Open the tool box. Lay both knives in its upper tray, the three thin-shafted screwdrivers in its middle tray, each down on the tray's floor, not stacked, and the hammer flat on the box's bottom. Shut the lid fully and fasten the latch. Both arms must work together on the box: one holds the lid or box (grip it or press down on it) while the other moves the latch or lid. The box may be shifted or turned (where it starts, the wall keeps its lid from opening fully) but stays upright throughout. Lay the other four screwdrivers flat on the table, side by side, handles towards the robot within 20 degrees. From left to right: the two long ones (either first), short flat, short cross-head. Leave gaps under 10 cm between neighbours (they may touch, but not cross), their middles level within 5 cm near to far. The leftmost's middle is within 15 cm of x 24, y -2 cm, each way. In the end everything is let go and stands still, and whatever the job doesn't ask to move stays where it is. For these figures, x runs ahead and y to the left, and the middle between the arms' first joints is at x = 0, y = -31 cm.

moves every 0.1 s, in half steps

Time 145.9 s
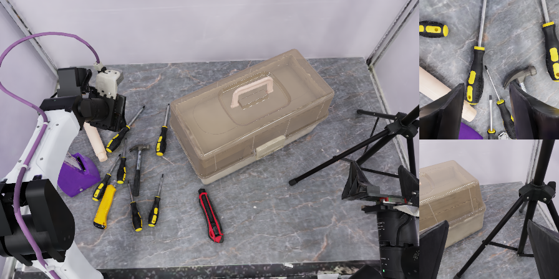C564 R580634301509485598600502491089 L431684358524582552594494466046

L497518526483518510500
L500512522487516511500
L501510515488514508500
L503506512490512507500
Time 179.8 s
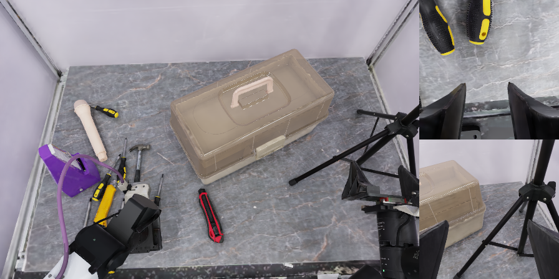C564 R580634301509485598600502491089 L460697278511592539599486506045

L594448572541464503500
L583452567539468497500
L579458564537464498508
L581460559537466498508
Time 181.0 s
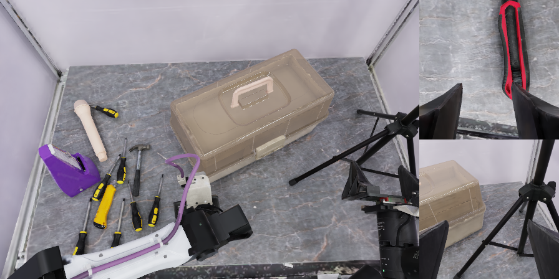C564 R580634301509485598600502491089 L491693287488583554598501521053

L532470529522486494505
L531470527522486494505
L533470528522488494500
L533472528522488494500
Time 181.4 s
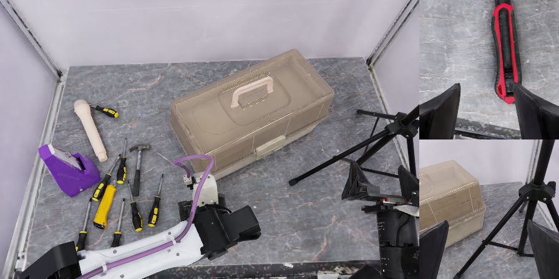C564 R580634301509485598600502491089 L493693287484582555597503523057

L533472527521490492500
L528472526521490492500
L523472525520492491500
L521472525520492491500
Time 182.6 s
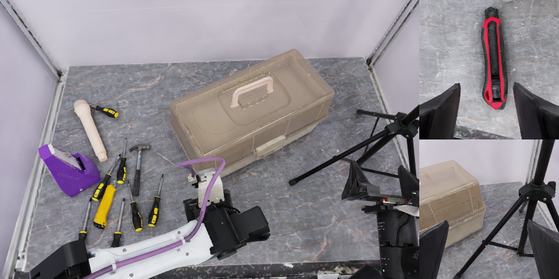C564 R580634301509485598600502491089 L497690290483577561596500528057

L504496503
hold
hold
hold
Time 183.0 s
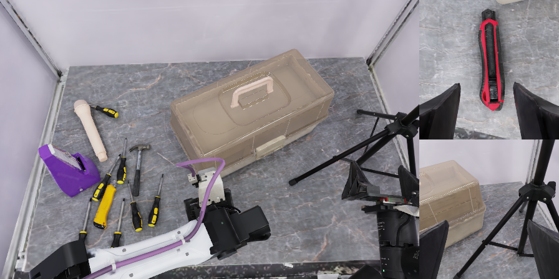C564 R580634301509485598600502491089 L497689291483577562596498528057

L498500496
L498500496
L496502497
L496502497
L498504496
L496504497
L496504497
L498504496
L498504496
L496504497
L496504497
L499516498498498501500
L502528499
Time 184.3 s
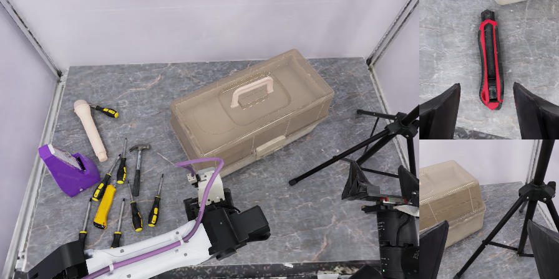C564 R580634301509485598600502491089 L497689291484577562596497528057

L505554502496496502500
L506574504497494504500
L506576504497492504500
L505574506496492502500
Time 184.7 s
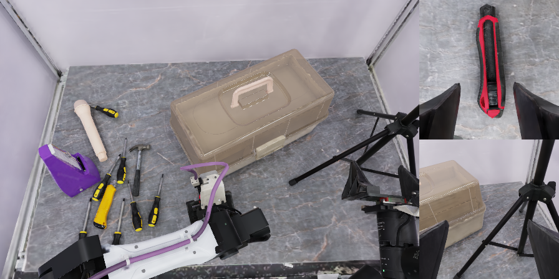C564 R580634301509485598600502491089 L498696291482577561596500528057

L505560511499492498500
L504552513501494497500
L501550511499494498500
L498542510497494499500
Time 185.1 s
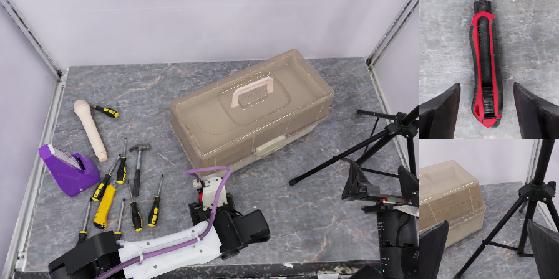C564 R580634301509485598600502491089 L499701291483577562596499529057

L496536511498494501500
L494536510
L491538509
L489542510497496504500
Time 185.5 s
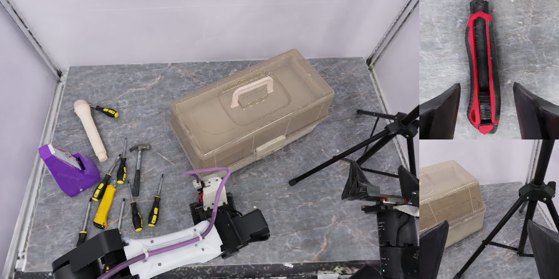C564 R580634301509485598600502491089 L499704292483577562596497529057

L489536510497496504500
L491532509
L490528507
L489526505
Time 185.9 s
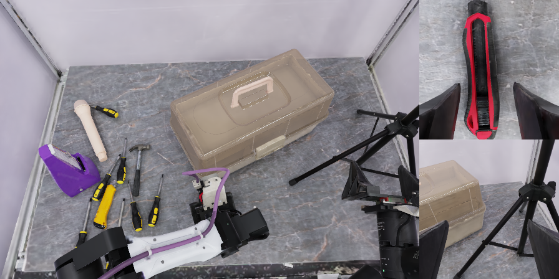C564 R580634301509485598600502491089 L500705293483577562595496530057

L487526504495496504500
L486526502496496506500
L486524502496498506500
L487522502495498504500
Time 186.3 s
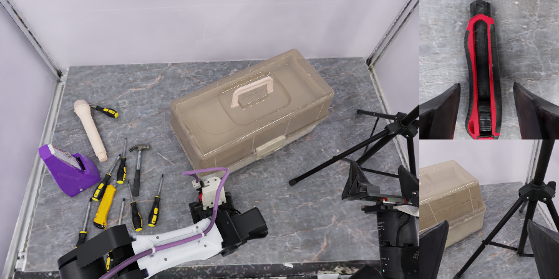C564 R580634301509485598600502491089 L498707294482577561595498531057

L493512499
hold
L499504498498500501492
L499504498498500501492
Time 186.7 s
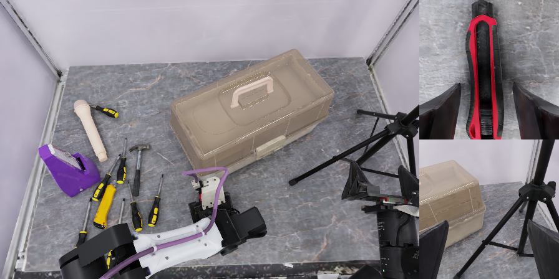C564 R580634301509485598600502491089 L498708294482577561595498531053

L497504499498500501493
L496502497
L495502498
L495502498
L496502497
L497502499499500503460
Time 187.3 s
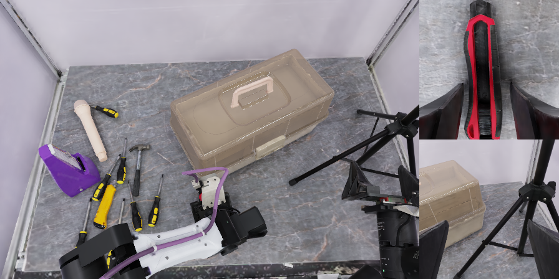C564 R580634301509485598600502491089 L499708294482577561595497531045

L497502499498500501460
L496502497499500503461
L496502497499500503466
L497502499499500503465
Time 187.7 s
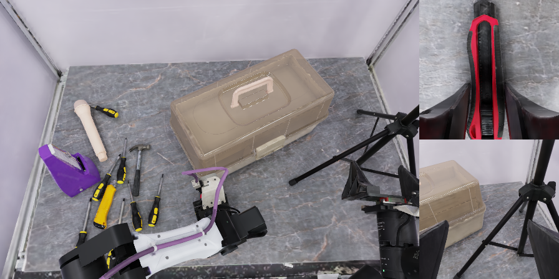C564 R580634301509485598600502491089 L499708294482577561595497531036

L497502499498500501465
hold
L496502497
hold
L496502497
hold
L496502497
hold
L496502497
L499492494
L500482491
L502456481
L505430473
L502408463500502500490
L507390463505502493490
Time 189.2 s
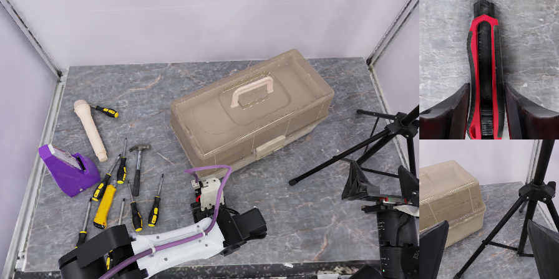C564 R580634301509485598600502491089 L496705290477579557595505530036

L488402461509508487490
L462424463509512487490
L455450471508510489490
L440474471505514493490
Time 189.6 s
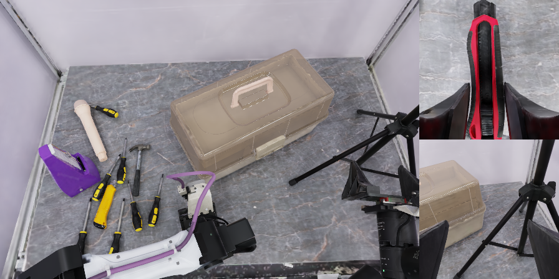C564 R580634301509485598600502491089 L489697285482579559596502527036

L445488473505518493490
L442494472507522492490
L455502484508520489490
L475510499509518487490
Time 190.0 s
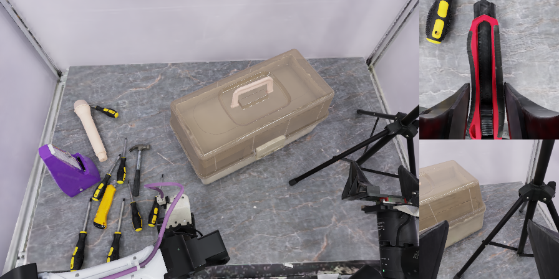C564 R580634301509485598600502491089 L476699279485579559598505519036

L493512508509514487490
L509516518509508487490
L523510525511506486490
L529508528510504484490
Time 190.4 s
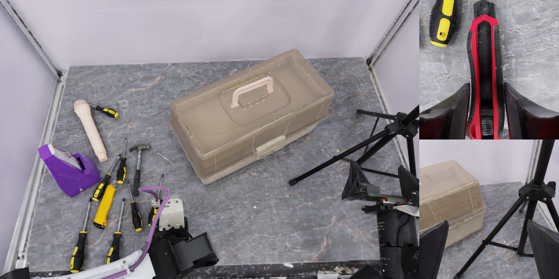C564 R580634301509485598600502491089 L472705279487580559599505514036

L528508526511502486490
L526502523510502489490
L526498521510502489490
L526498521510500489490
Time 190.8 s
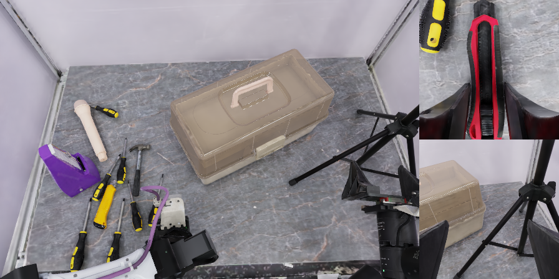C564 R580634301509485598600502491089 L473707280489580560599504513036

L523500520508500489490
L521502521508500489490
L519502517506500490490
L516504515507500492490
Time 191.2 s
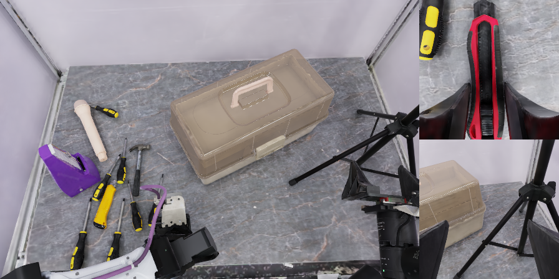C564 R580634301509485598600502491089 L474708282491579561599501514036

L511504510506500495490
L510504506505500496490
L507504505
L506504504
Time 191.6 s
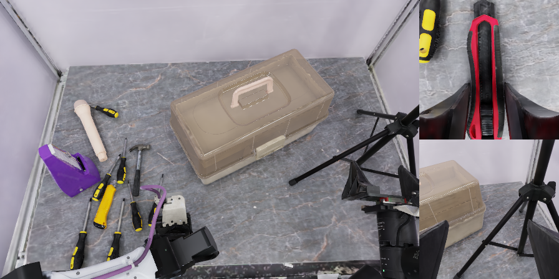C564 R580634301509485598600502491089 L475708282492578562599500514036

L506504504503500496514
L506504504503500496514
L506504504503500496513
L507504501
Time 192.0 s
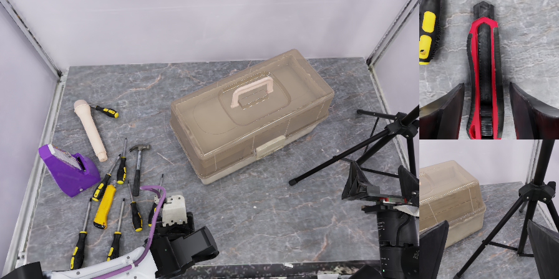C564 R580634301509485598600502491089 L475708283492578562599500514048

L506504499
L504504500
L504504500
L504504498
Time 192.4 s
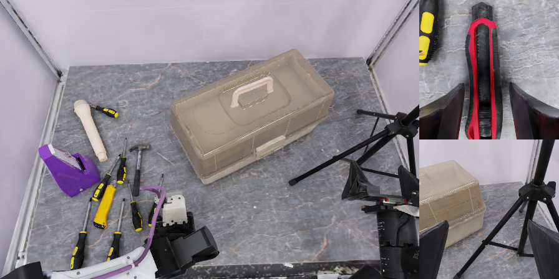C564 R580634301509485598600502491089 L475708283492577563599499514048

L504504498
L504504498
L502504499
L504504498
L504504498
L502504499
L502504499
R494500505498500505500 L504492494
R489500510495500509500 L504480489
R476500525488498521500 L506454480
R464496535482496533500 L511426472501502502500
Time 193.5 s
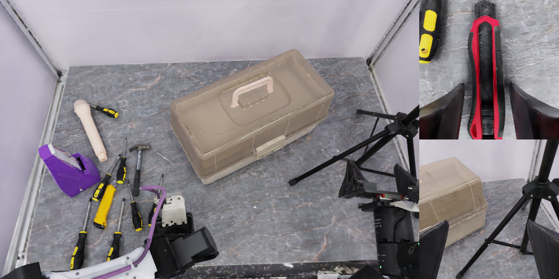C564 R578634304509489599600504491089 L474707282491578562599502513048

R452492543480496545493 L525412473507506505500
R448496545476496551493 L541408485515510508500
R446500546475496554492 L545428496522516518505
R446500546476496556500 L543444506529520528505
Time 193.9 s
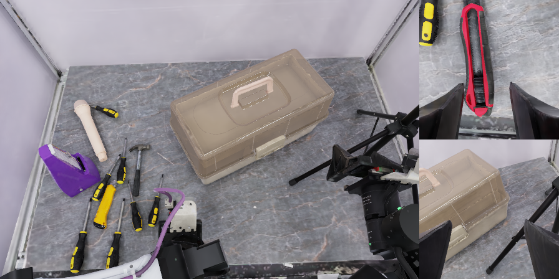C564 R571634311508503600597523491081 L479699277491577563600509504051

R446500544474496557494 L546452513534524535507
R444500545474496557500 L553450519536526534500
R443500543474494557494 L559444521538528533505
R442500541475494559500 L561440522540532532500
